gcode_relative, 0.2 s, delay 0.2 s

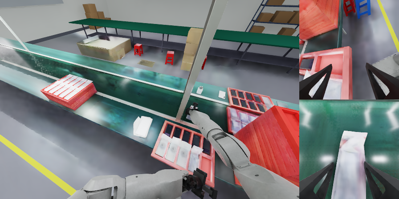R 790 -385 19, 59 -26 -76, -40 -92 0, 79. L 212 -289 51, -1 -74 -67, -83 38 -40, 88. Base. Camera 157 59 884, 69 0 -72, 0 -100 0

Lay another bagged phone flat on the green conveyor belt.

T1 G91 G1 X3.1 Y3.3 Z8.3 A-0.3 B-0.7 C-0.2 S80.1
T2 G91 G1 X0.0 Y0.0 Z0.0 A0.0 B0.0 C0.0 S89.0
